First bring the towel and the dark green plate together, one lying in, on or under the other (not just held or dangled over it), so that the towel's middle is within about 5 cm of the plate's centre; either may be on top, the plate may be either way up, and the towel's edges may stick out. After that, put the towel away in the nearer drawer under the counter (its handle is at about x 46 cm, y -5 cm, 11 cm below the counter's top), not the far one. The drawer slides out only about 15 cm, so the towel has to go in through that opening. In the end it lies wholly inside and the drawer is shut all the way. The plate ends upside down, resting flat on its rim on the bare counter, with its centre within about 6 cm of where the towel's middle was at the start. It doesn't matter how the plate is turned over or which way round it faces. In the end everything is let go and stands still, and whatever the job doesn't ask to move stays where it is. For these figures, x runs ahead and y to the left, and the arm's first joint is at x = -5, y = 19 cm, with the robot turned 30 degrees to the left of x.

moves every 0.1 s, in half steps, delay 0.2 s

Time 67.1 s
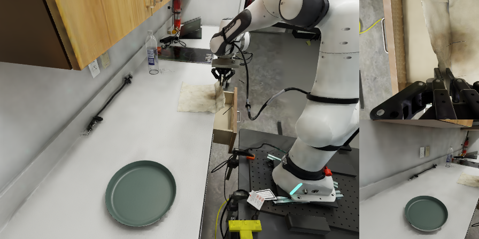C542 R565649491503600500403503523009e595524393

R564460500498496508492
R563458490498496508492
R570452479500496509492
R575450470500496509492
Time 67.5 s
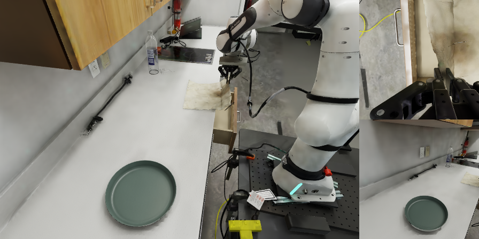C542 R575647494504600500403504524009e598523393

R573452464500494509492
R577450462501494507492
R577452460501494507492
R574454463501494507492
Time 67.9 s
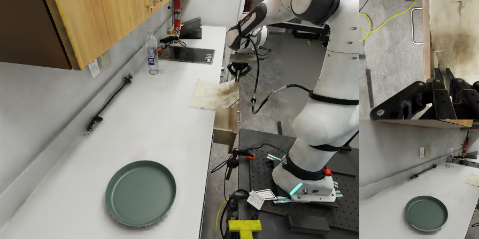C542 R587643492503600499403503525009e602521389

R555460469502494505492
R548462474503492504492
R540466477503492504492
R538468481503492504492
